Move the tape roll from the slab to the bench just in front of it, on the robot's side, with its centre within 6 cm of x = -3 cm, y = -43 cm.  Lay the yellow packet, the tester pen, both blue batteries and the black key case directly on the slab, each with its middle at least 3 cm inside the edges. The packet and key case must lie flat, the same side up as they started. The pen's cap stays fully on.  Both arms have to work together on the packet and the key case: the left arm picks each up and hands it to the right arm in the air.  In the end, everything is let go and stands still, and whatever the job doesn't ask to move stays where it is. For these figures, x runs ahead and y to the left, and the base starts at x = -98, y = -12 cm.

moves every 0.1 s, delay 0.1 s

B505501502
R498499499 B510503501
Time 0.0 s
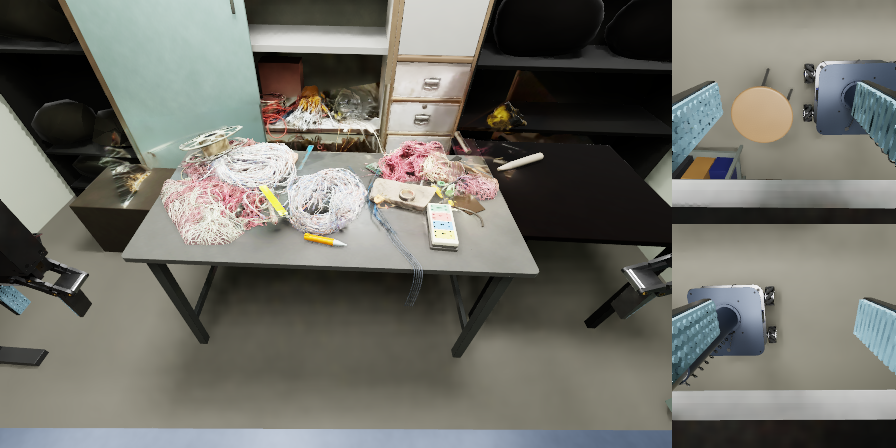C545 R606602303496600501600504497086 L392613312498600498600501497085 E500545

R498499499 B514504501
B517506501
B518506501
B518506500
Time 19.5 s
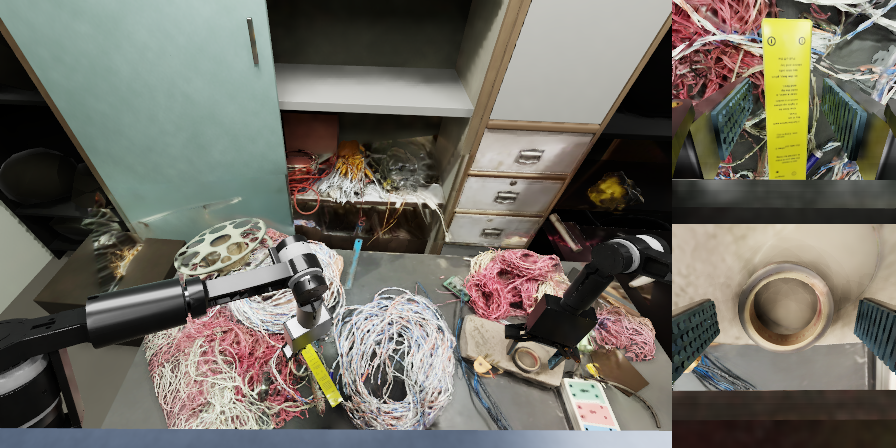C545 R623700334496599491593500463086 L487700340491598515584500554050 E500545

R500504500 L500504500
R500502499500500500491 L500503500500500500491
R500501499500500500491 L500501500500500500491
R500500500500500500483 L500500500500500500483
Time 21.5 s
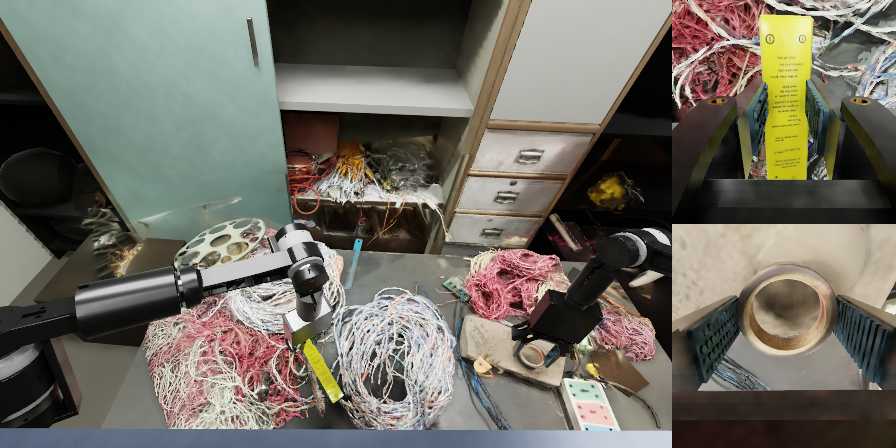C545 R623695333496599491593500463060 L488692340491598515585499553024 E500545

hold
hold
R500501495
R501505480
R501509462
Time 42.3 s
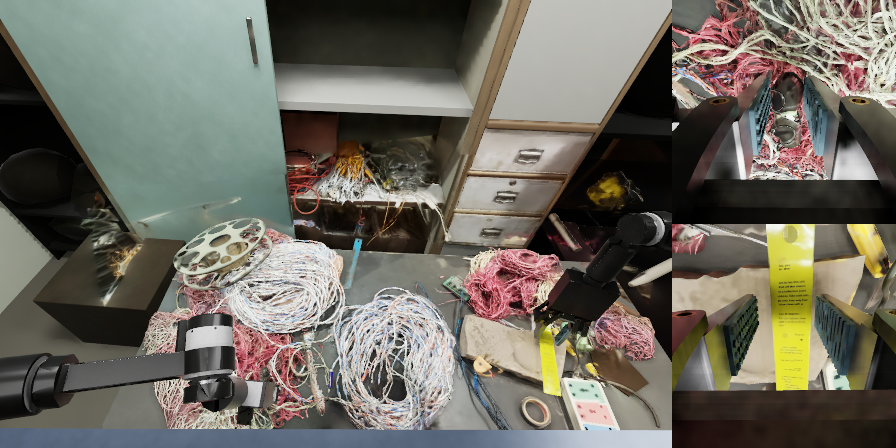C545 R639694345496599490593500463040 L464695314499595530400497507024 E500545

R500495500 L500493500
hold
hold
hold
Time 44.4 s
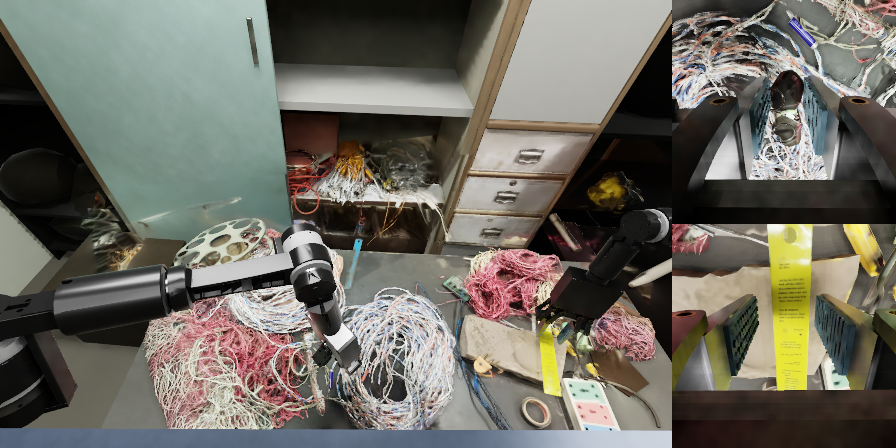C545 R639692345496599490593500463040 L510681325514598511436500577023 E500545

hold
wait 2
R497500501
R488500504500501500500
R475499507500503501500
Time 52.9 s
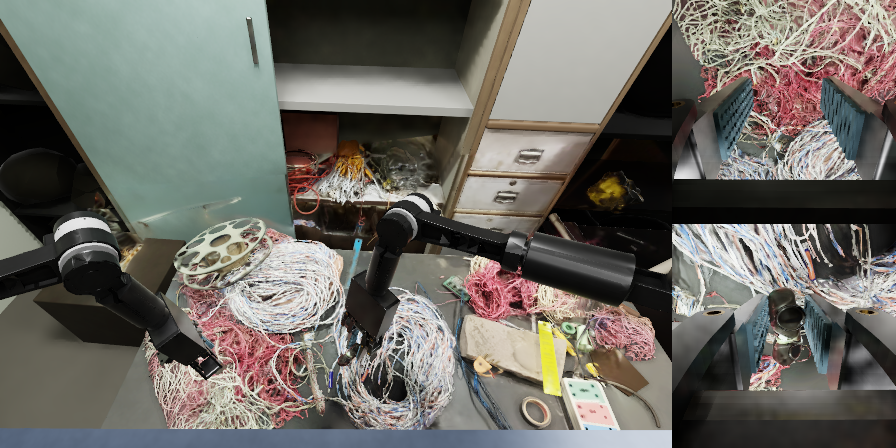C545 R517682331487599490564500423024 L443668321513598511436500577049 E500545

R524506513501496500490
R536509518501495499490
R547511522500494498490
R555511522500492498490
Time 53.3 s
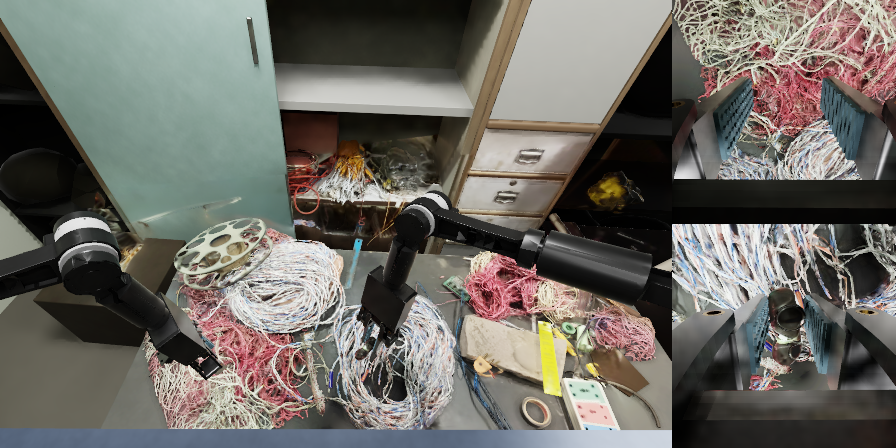C545 R529685338489599490570500429024 L443668321513598511436500577049 E500545

R565513523500491498490
R570513521500491498490
R576512518500492498490
R577510514500491499490
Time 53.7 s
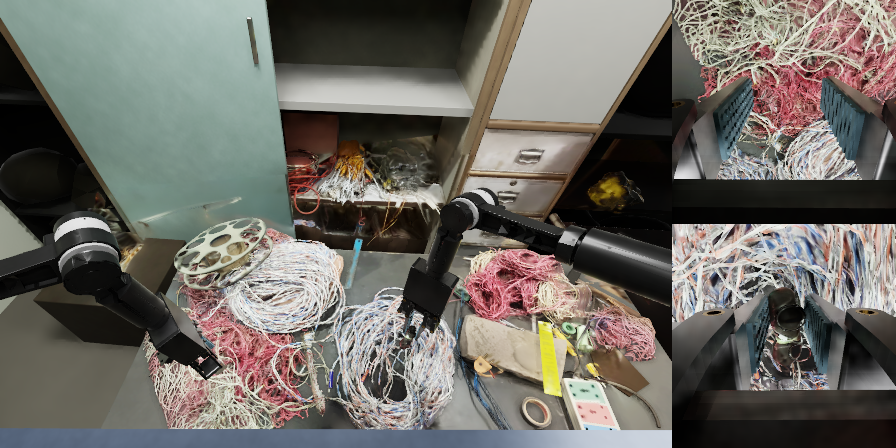C545 R557690347493599489580499440024 L443668321513598511436500577049 E500545

R579509511499491499490
R577508507499491498490
R570506502499492499490
R565504499499493499490
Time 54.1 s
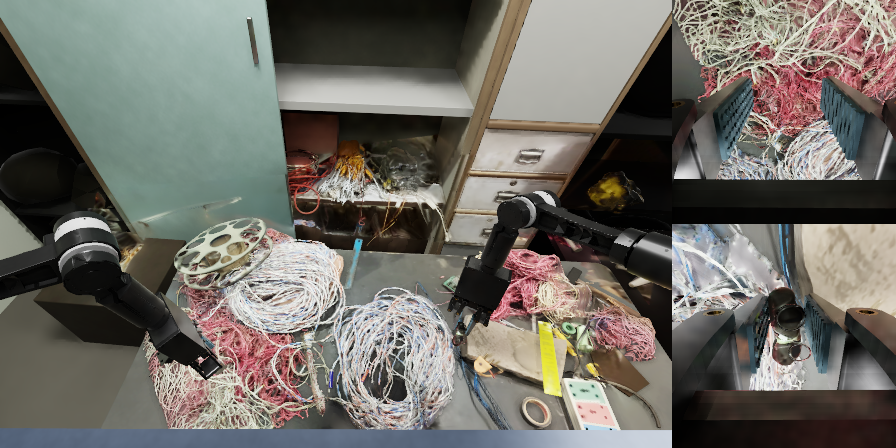C545 R590694351497599487589497454024 L443668321513598511436500577049 E500545

R557502497499493499490
R546501496499494499490
R534501496499497499490
R520501497
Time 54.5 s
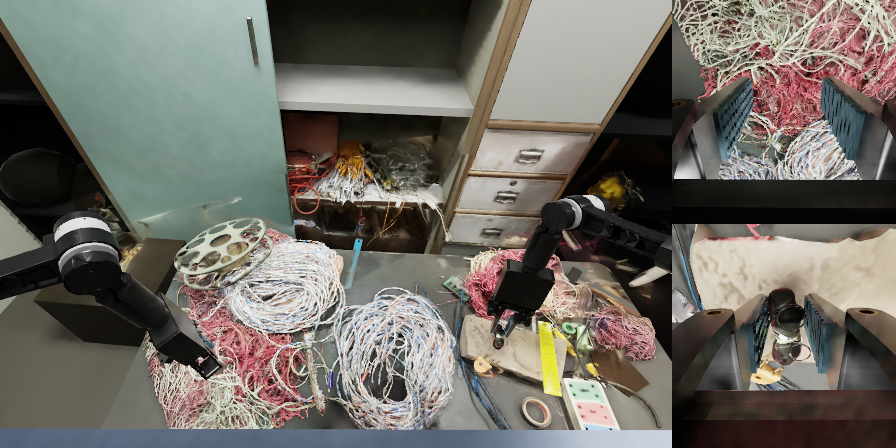C545 R612694350500599485593495463024 L443668321513598511436500577049 E500545

R507500499
hold
hold
hold
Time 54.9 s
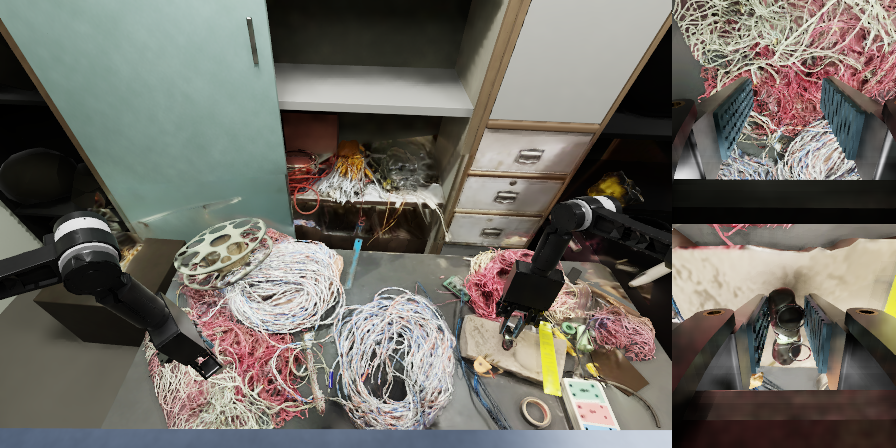C545 R616695350500599485593494463024 L443668321513598511436500577049 E500545

hold
R500505499
R501510497
R501510497
R501509499
R500507500
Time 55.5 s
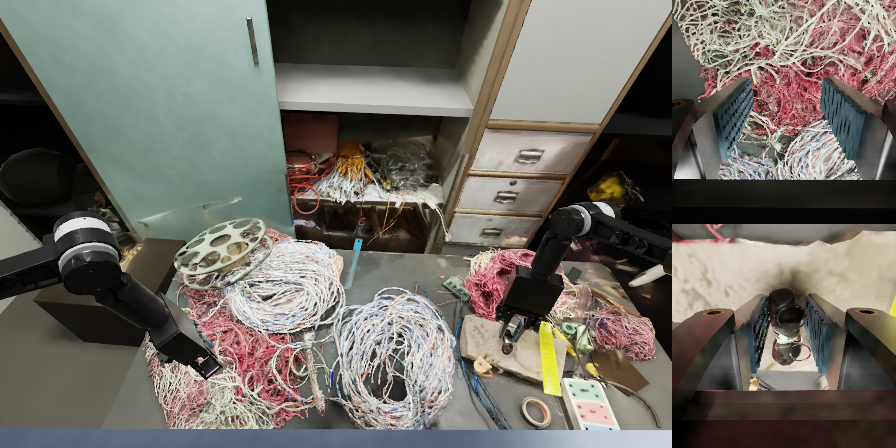C545 R616698348500599485593494463024 L443668321513598511436500577049 E500545

R499505500
R500504500
R500504500
R500502500500499500514
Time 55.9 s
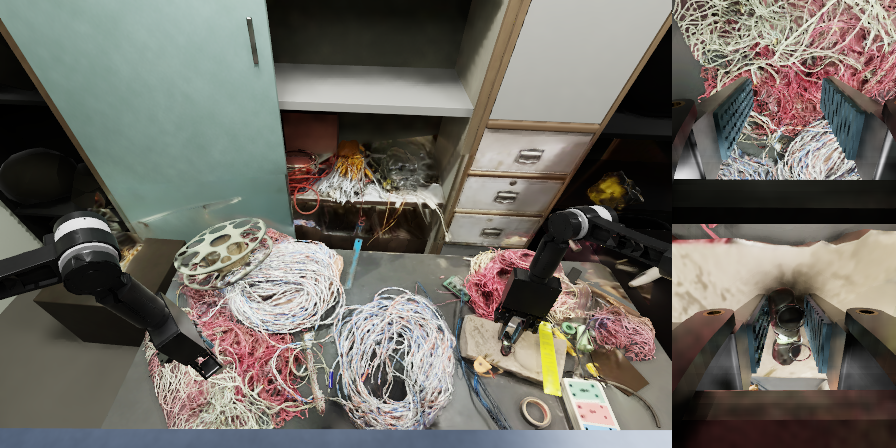C545 R616700348500599484593494463024 L443668321513598511436500577049 E500545

R500501500500500500513
R500500500500500500510
hold
R500494501
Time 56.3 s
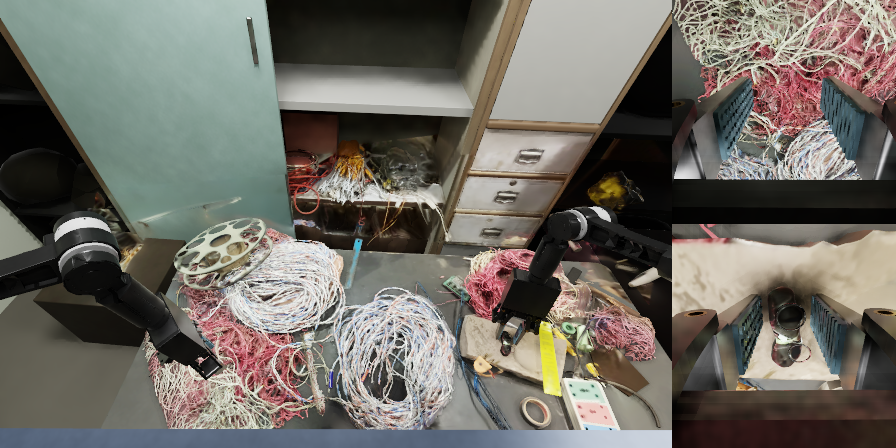C545 R616700348500599484593494464034 L443668321513598511436500577049 E500545

R500490501
R500488500
R500488500
R500488500
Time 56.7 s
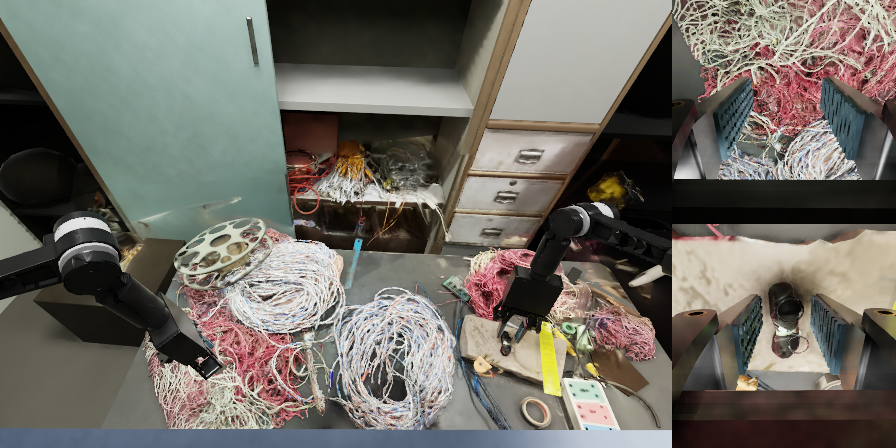C545 R616697348500599484593494464034 L443668321513598511436500577049 E500545

R500488500
R501488500500500500522
R501488501500500500522
R500493501500500500516
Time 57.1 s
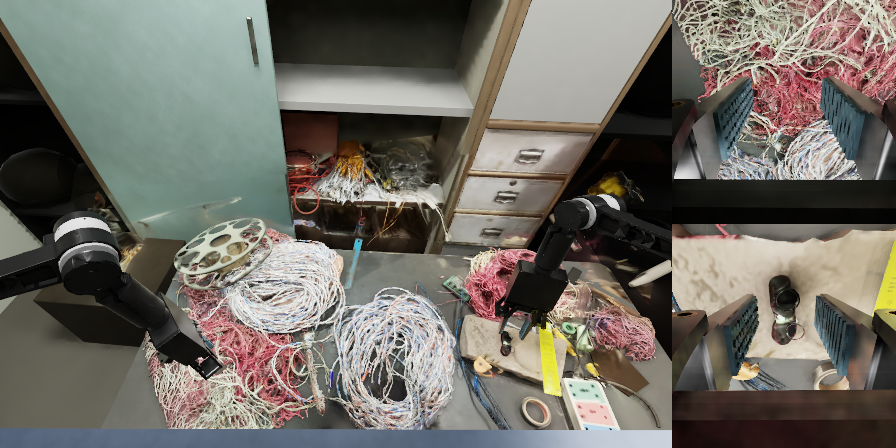C545 R616692348500599484593494464052 L443668321513598511436500577049 E500545

hold
hold
hold
R496501497500498500500
R483504489499491500500
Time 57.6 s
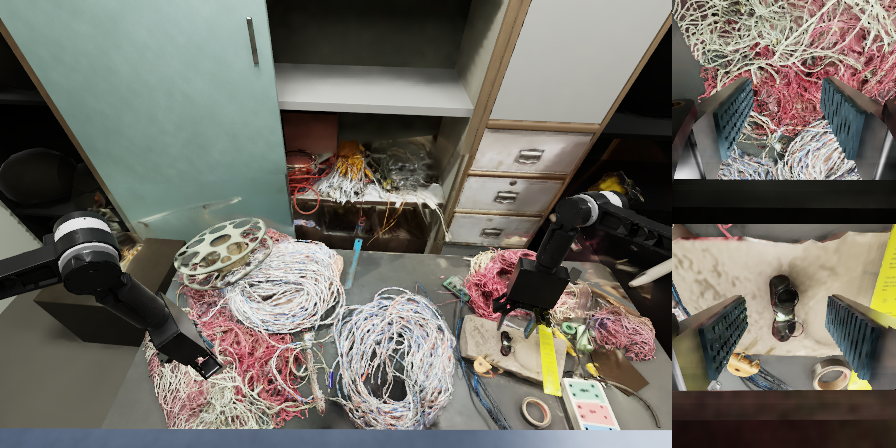C545 R616691348500599484593494465054 L443668321513598511436500577049 E500545

R467507478498481500500
R454508468498473500500
R443507459498467501500
R438505452498462502500
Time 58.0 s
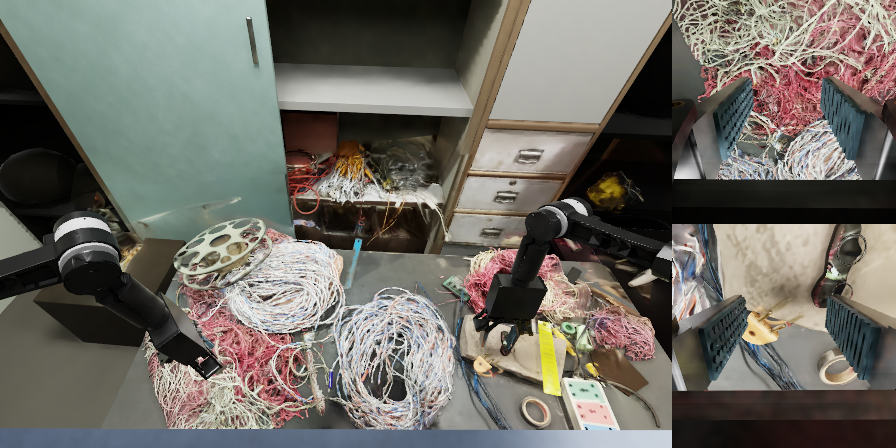C545 R600693338505598483600494496054 L443668321513598511436500577049 E500545

R434501446499459503500
R432496443501458504500
R432491441502458505500
R437486441503459507500
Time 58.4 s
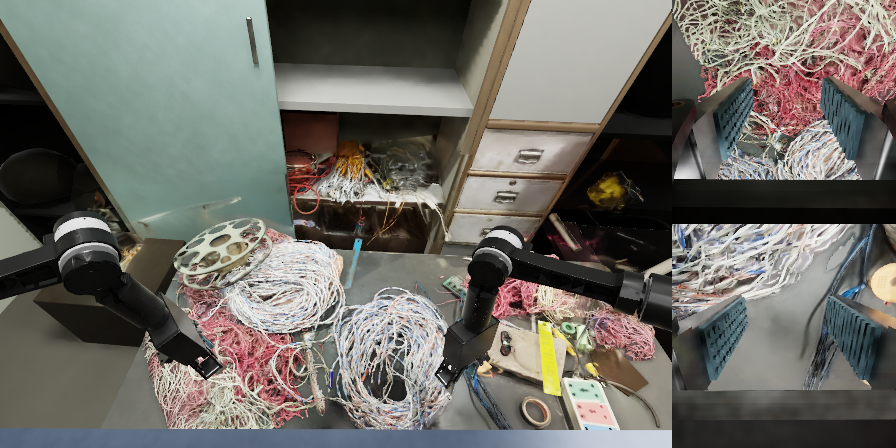C545 R572693315510599488584498555054 L443668321513598511436500577049 E500545

R443483444503463508500
R451481450504468507500
R461481459504474506500
R471483468503481506500
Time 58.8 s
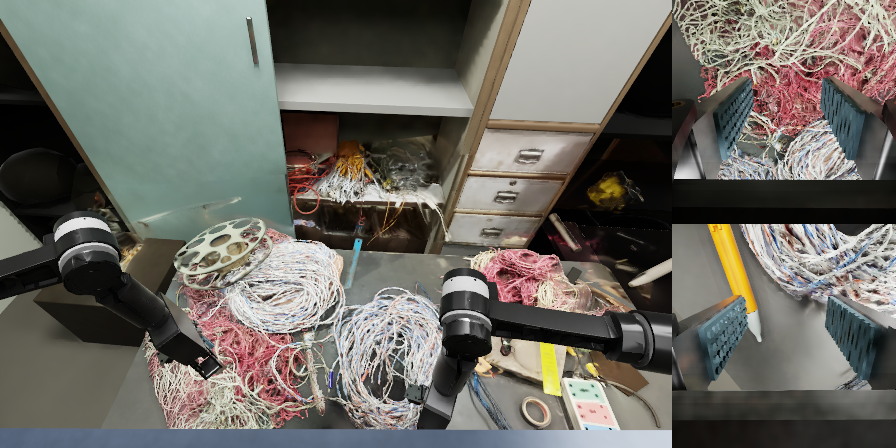C545 R548685293504600497544501590054 L443668321513598511436500577049 E500545

R483490481502489504500
R494497493501496501500
hold
hold
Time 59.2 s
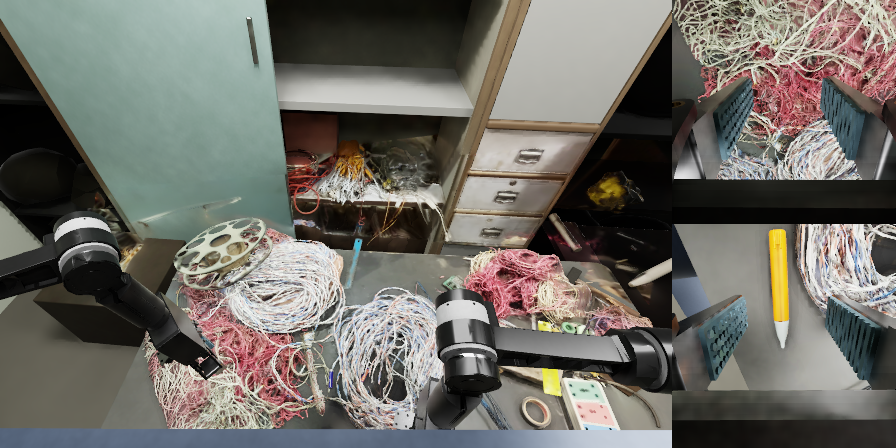C545 R542682286499600500531500595054 L443668321513598511436500577049 E500545

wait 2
R501505499
R502511499
R501513498500500500496
R501513497
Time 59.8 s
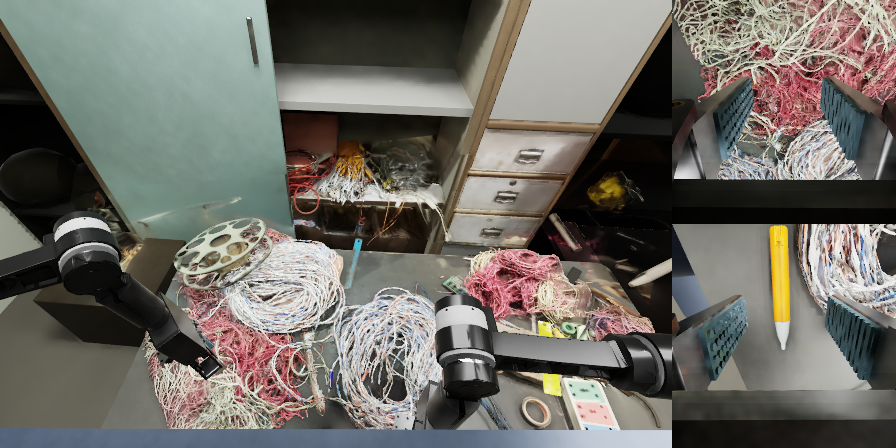C545 R542684285500600500530500595054 L443668321513598511436500577049 E500545

R501513497500499500493
R502514497
R502514497
R501513497
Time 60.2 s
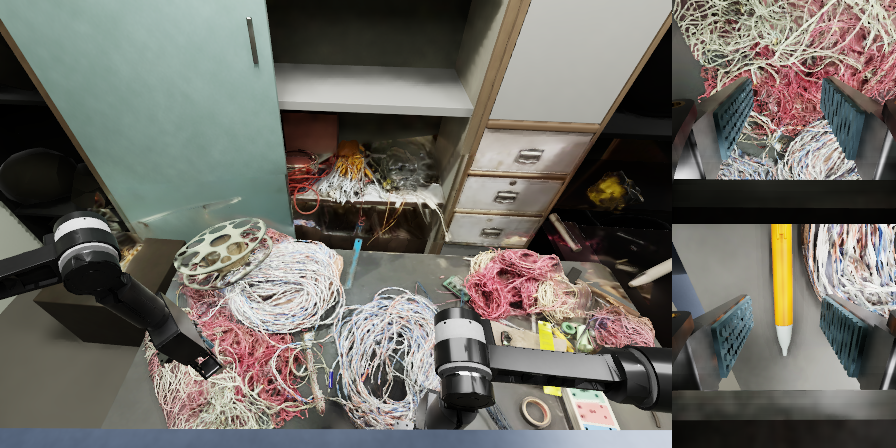C545 R543690284500600500529500596047 L443668321513598511436500577049 E500545

R501513498500500500495
R501513498499500500495
R501513497499500500493
R501513497
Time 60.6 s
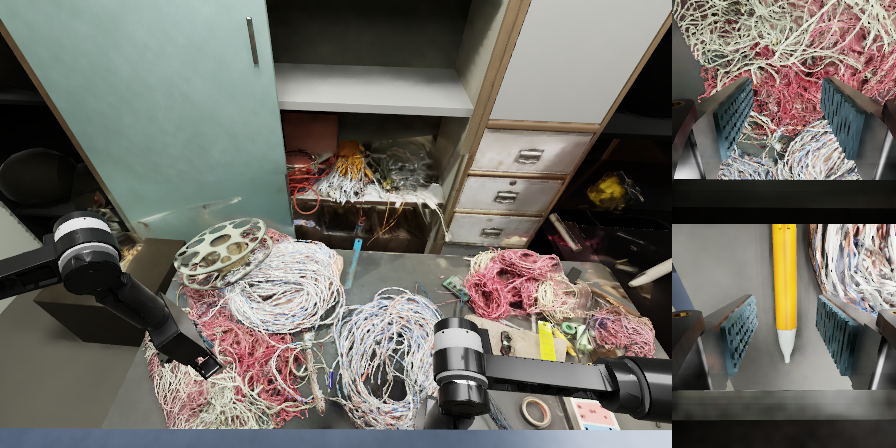C545 R544696284500600500530500596041 L443668321513598511436500577049 E500545

R502513498
R501513498
R500514499
R500514499
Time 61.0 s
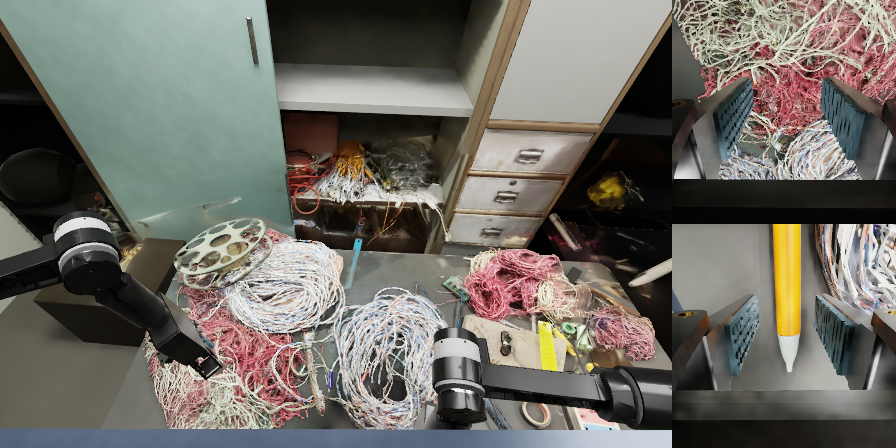C545 R545702283500600500530500595039 L443668321513598511436500577049 E500545

R500513499
R500512499
R500509499
R500506499
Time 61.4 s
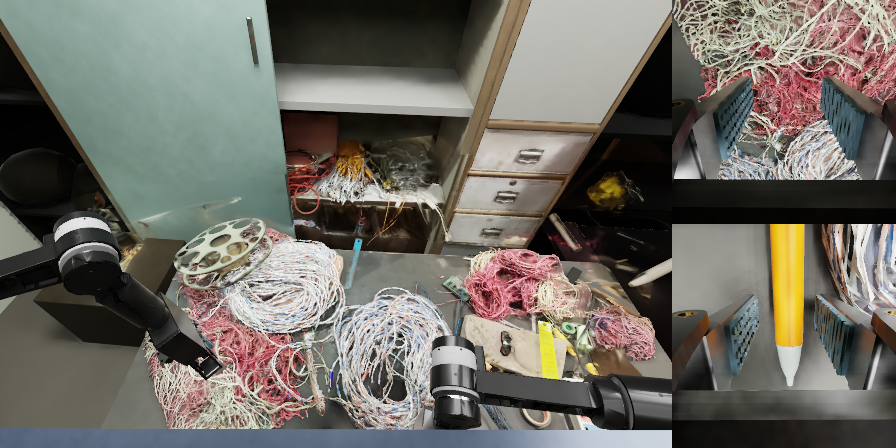C545 R545708283500600500530500595039 L443668321513598511436500577049 E500545

R499505500
R499504500
R500502500500499500491
R500501500500499500491
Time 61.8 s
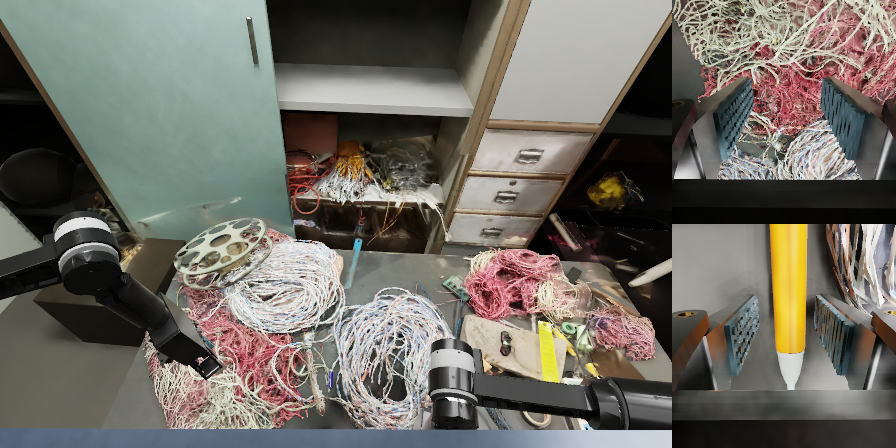C545 R545709283500600500529500596037 L443668321513598511436500577049 E500545

R500500500500500500483
R500500500500500500483
R500500500500500500484
R500500500500500500486
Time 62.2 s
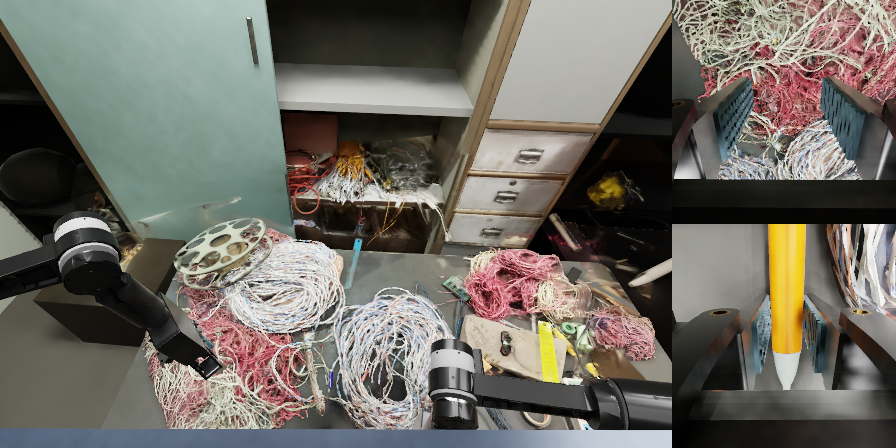C545 R545709283500600500529500596021 L443668321513598511436500577049 E500545

R499500500500500500491
R500500500500500500491
R500494500500500500491
R500488500
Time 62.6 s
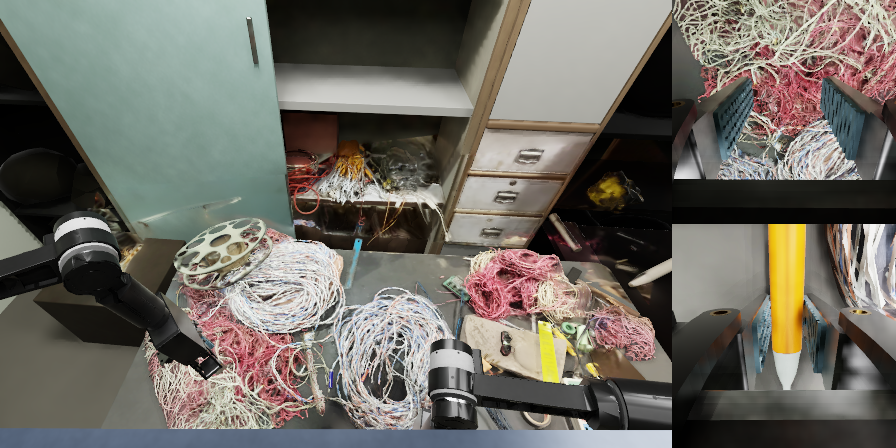C545 R544709283500600500529500596020 L443668321513598511436500577049 E500545

R500486499
R500486500
R500486501
R500486501
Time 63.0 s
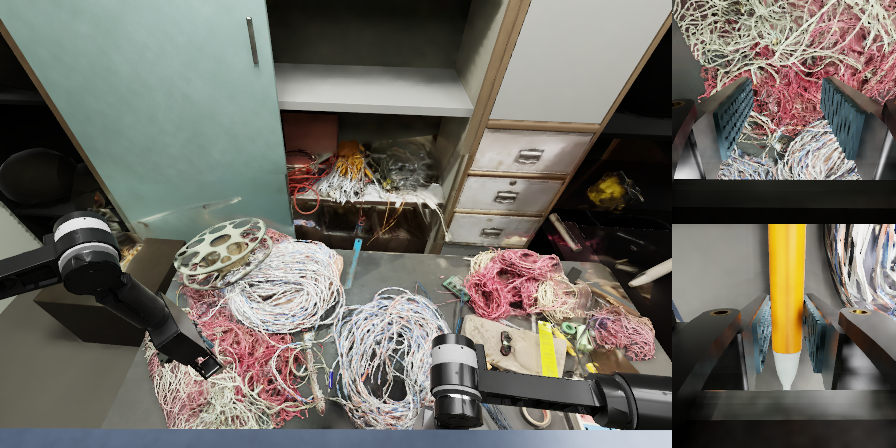C545 R544703282500600499529501596020 L443668321513598511436500577049 E500545

R500486500
R500486500
R500487501
R500487501
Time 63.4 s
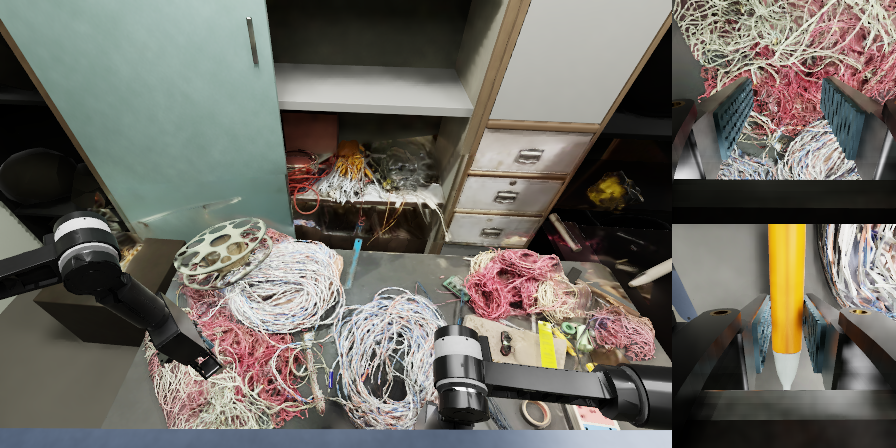C545 R544697282500600499529501596020 L443668321513598511436500577049 E500545

R500486500
R500486500
R500486501
R500486501
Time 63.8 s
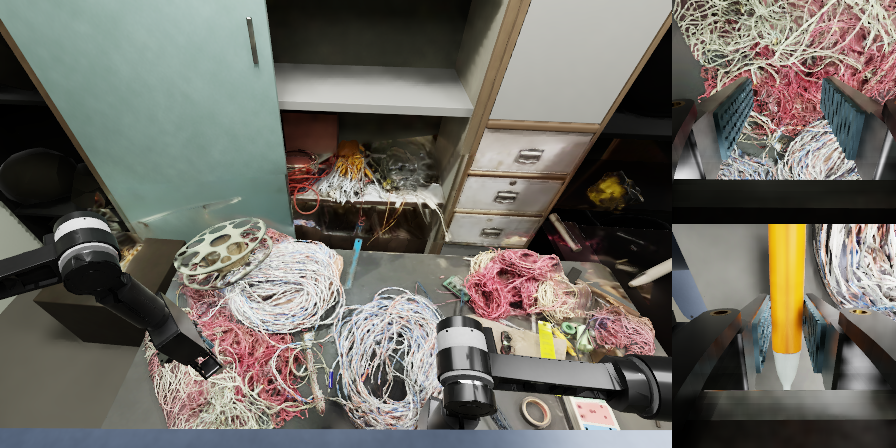C545 R544692282500600499529501596020 L443668321513598511436500577049 E500545

R500492500
hold
hold
hold
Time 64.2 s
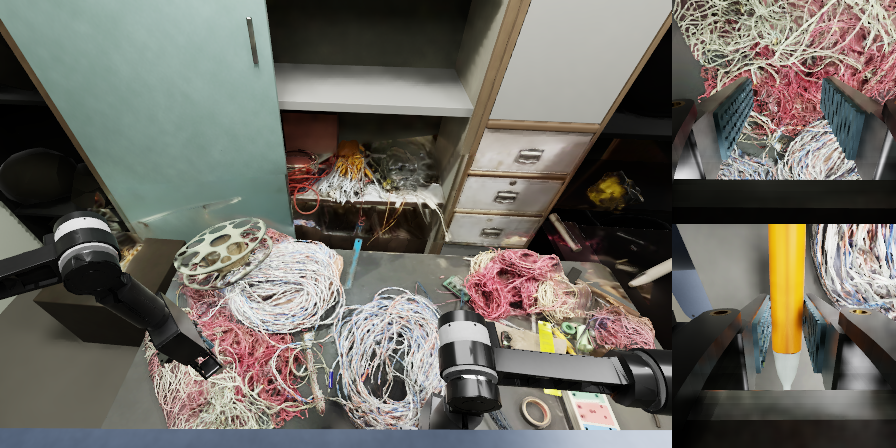C545 R544689282500600499529501596020 L443668321513598511436500577049 E500545

R509503507500505499490
R532510525499518496490
R561515546497534493490
R585513563498548492490
R601504575500558493490
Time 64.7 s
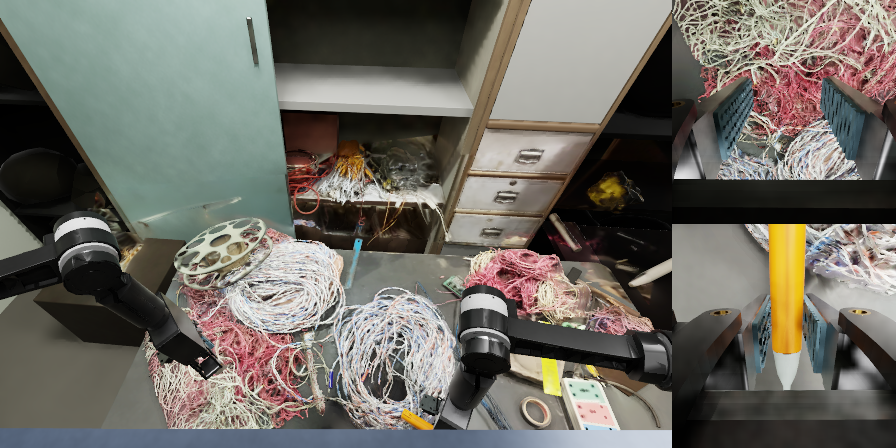C545 R563693296506600495562500578019 L443668321513598511436500577049 E500545

R607491579503563497488
R604479575506563500488
R596472564507557502489
R576472549507544504487
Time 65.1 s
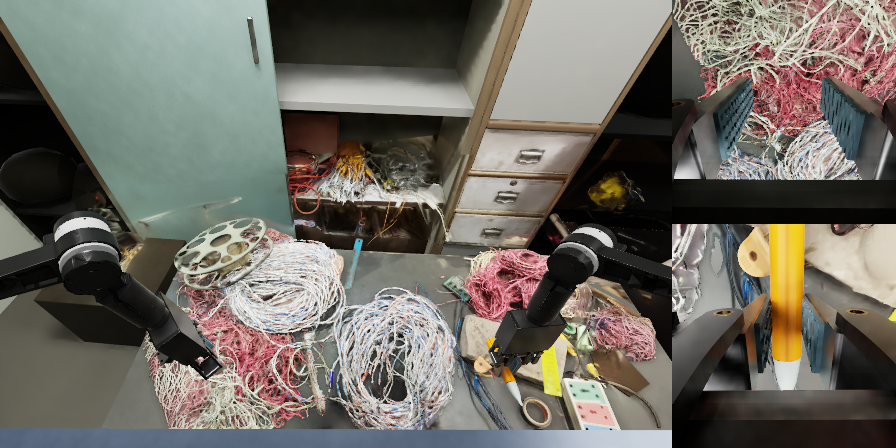C545 R612687330504600496599496486020 L443668321513598511436500577049 E500545

R548481529505526503487
R519492511502510501491
R503498502501502500491
R500500500500500500491
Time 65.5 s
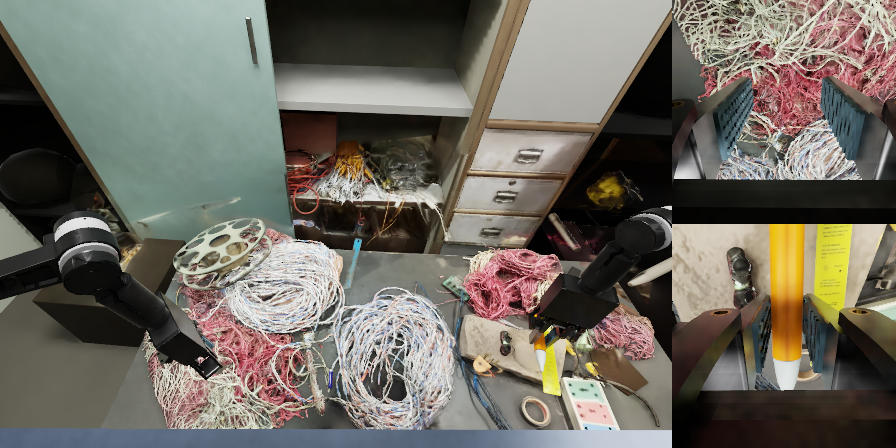C545 R623682337500600500593500464020 L443668321513598511436500577049 E500545

hold
hold
hold
hold
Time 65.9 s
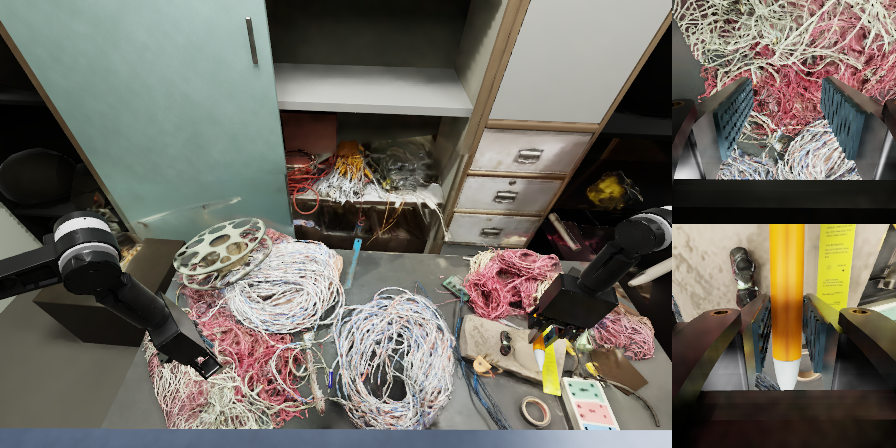C545 R624682338500600500593500464020 L443668321513598511436500577049 E500545

R500505500
R500511500
R500513500
R500513500
R500513500
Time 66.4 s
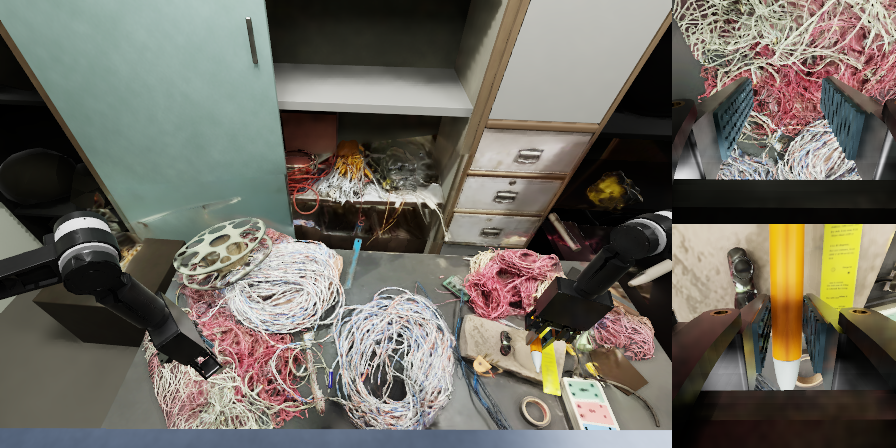C545 R623686338500600500593500464020 L443668321513598511436500577049 E500545

R500513500
R500513499
R499513499
R500513500
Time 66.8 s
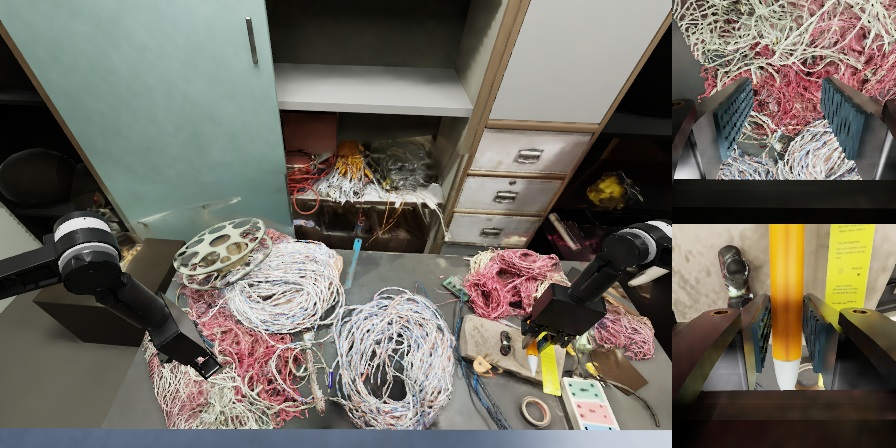C545 R624691338500600500593500464020 L443668321513598511436500577049 E500545

R500513500
R500512500
R499511500
R500508500
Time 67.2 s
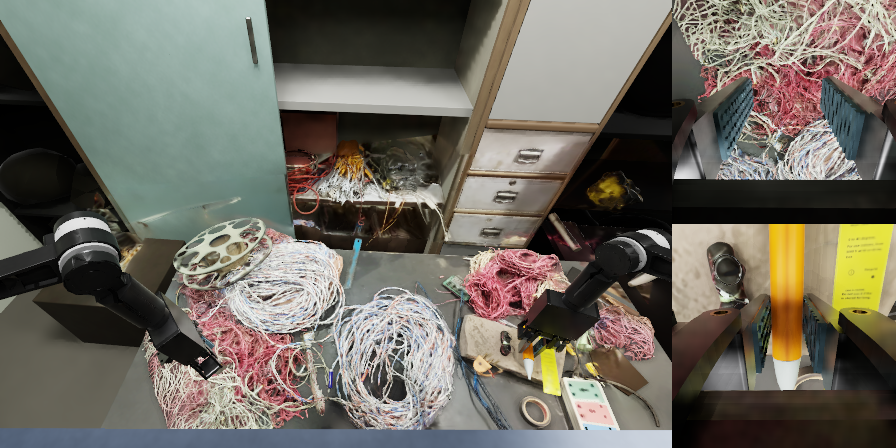C545 R624696338500600500593500464020 L443668321513598511436500577049 E500545

R500506499
R500505499
R500504500
R500502500500500500514
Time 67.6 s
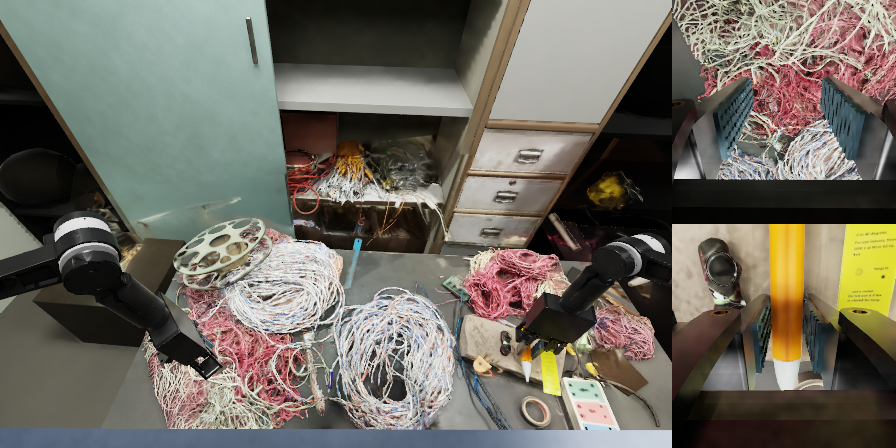C545 R624699338500600500593500464020 L443668321513598511436500577049 E500545

R500500500501500500510
R500500500500500500507
hold
R500494501
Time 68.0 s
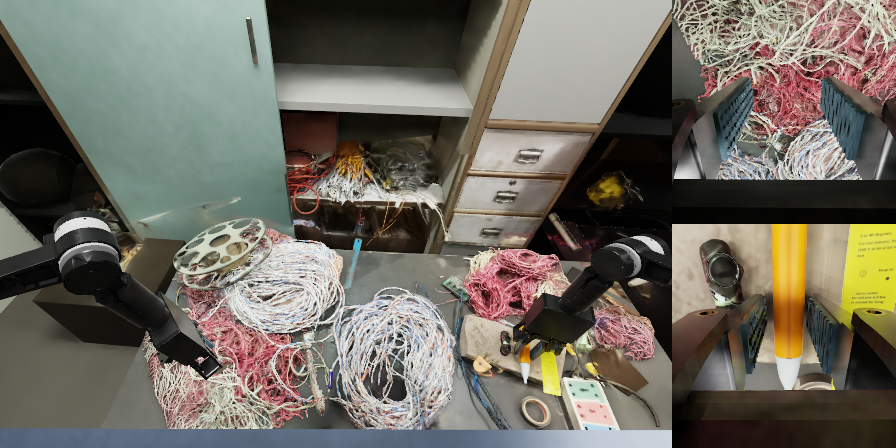C545 R624699338500600501593500463028 L443668321513598511436500577049 E500545

R500488500
R500487500
R501487500
R500487500
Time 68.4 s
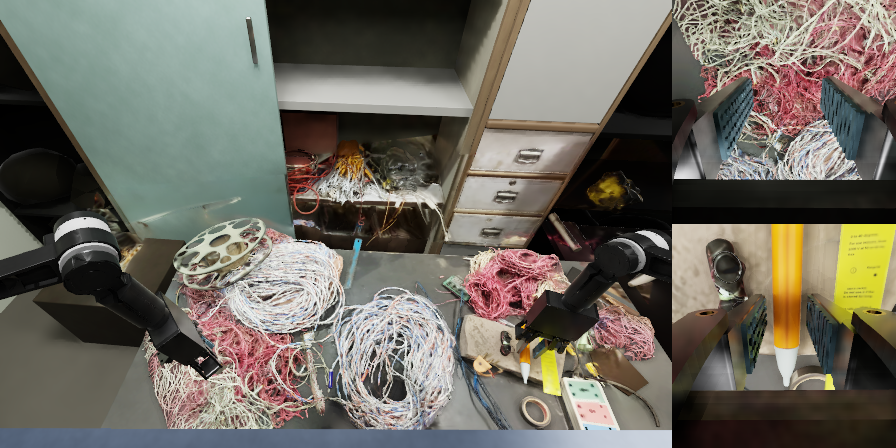C545 R623695338500600500593500464028 L443668321513598511436500577049 E500545

R500486500
R501486501500500500518
R501487501500500500518
R500493500500500500513
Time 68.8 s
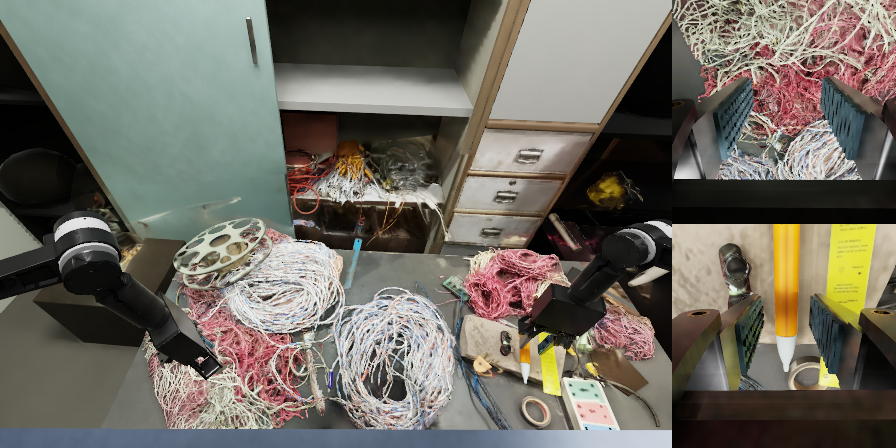C545 R623690338500600500593500464037 L443668321513598511436500577049 E500545

R500498500
hold
hold
R497501501
R488503504500499500500
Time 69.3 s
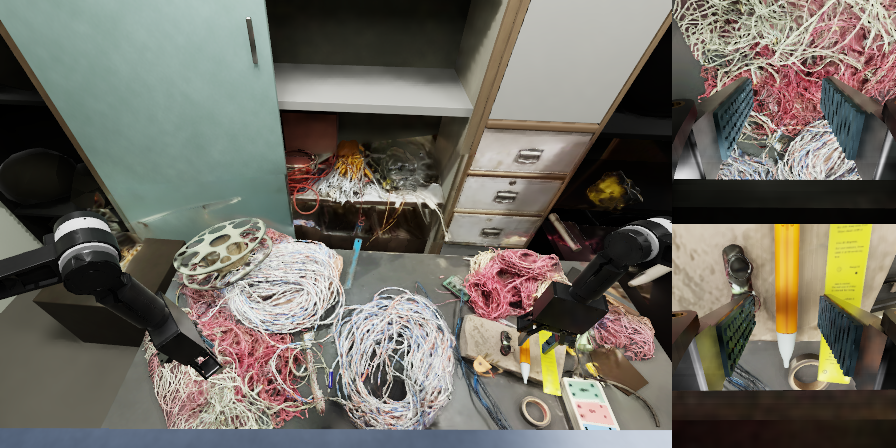C545 R623689338500600500593500464044 L443668321513598511436500577049 E500545

R476506507500497500500
R463509509500496501500
R450511510500495501500
R438512510499493501500
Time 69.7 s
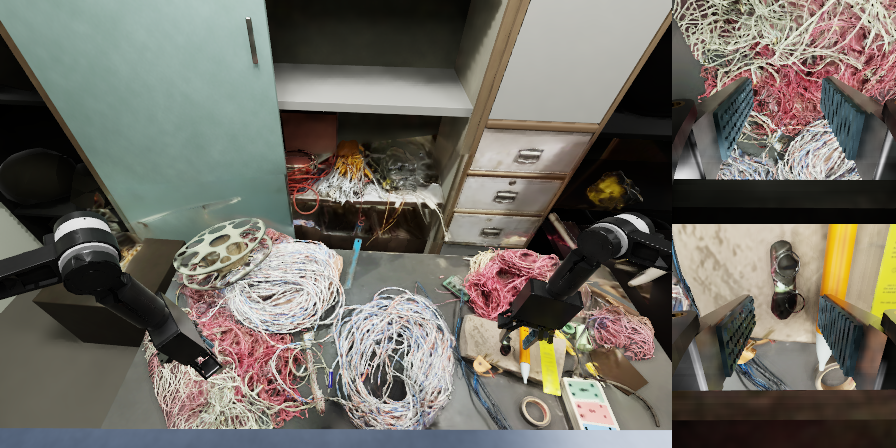C545 R611691342499600501595501468044 L443668321513598511436500577049 E500545

R429511508499492502500
R419510504500492502500
R414509499500492502500
R410507494500491503500
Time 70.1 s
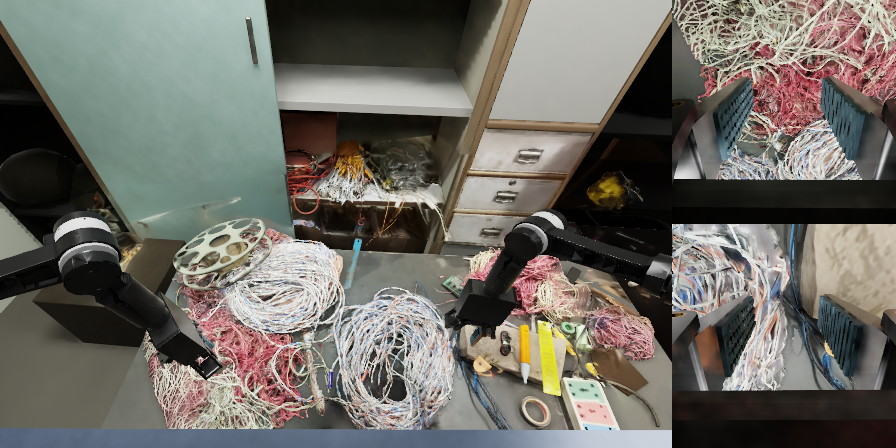C545 R580696345497600500597503478044 L443668321513598511436500577049 E500545

R408503488501491503500
R408500482501492503500
R411497478501492503500
R415494474501492503500
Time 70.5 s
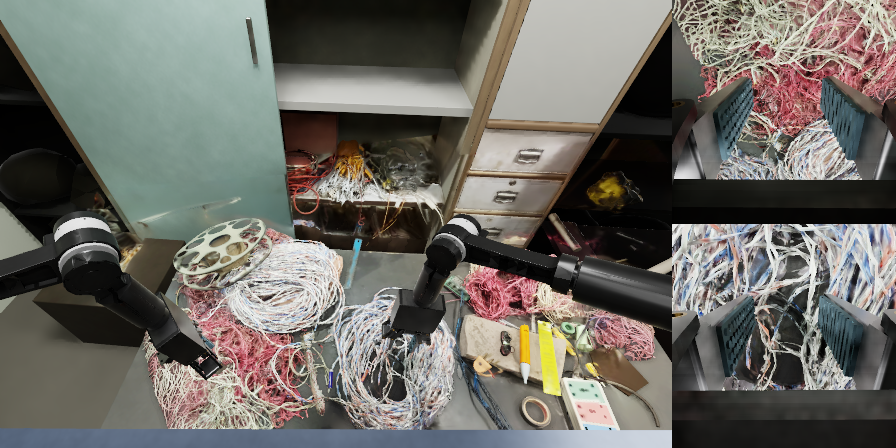C545 R541697340493600501599507489044 L443668321513598511436500577049 E500545

R423492471500493503500
R436492473500495503500
R447492476501495503500
R462493481501496502500
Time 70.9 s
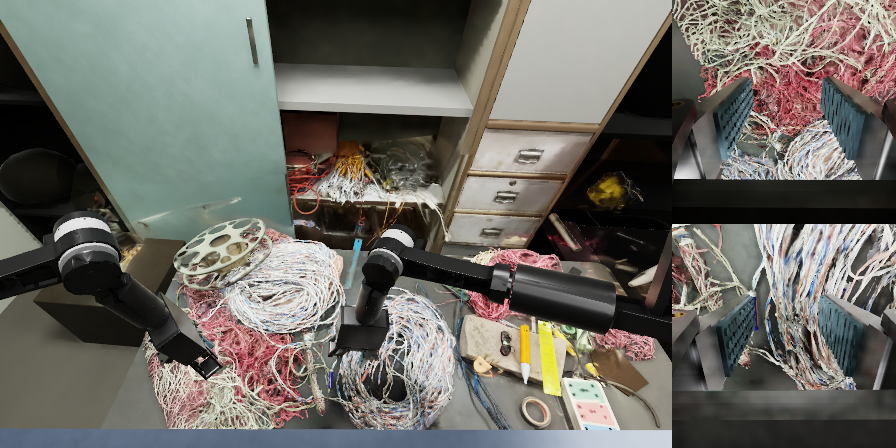C545 R511694329489599500599511498044 L443668321513598511436500577049 E500545

R478495488
R492499496
hold
hold
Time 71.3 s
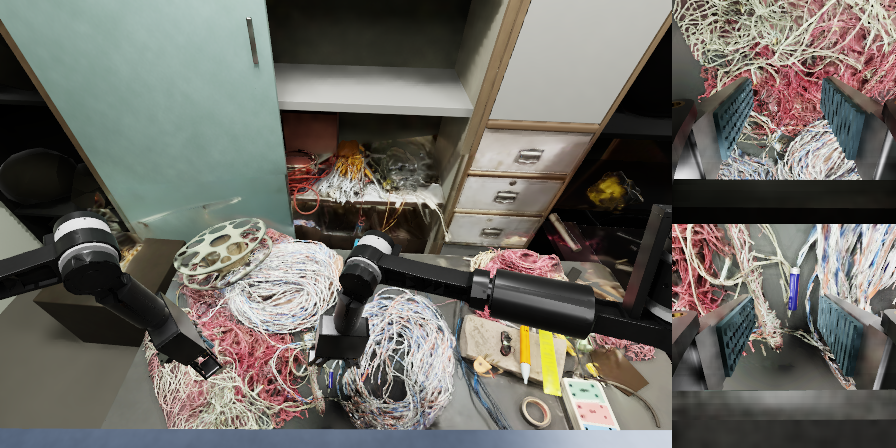C545 R503692325487599501599513500044 L443668321513598511436500577049 E500545

hold
hold
R501504503500502500491
R502509506500503500491
R503511507500504500483
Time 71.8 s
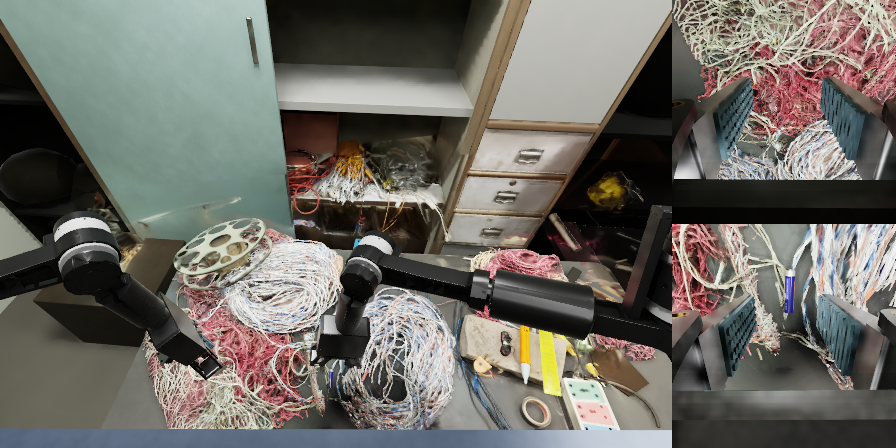C545 R504694326488599501599512498038 L443668321513598511436500577049 E500545

R502511507500504500489
R501511505500503500487
R501512504500502500495
R501513502
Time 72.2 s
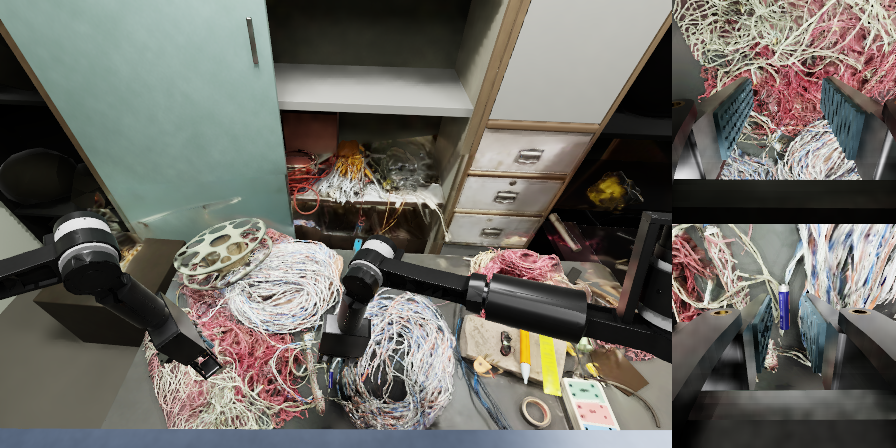C545 R505699328488599502599512493019 L443668321513598511436500577049 E500545

R500513500
R499512500
R499511500
R500508499
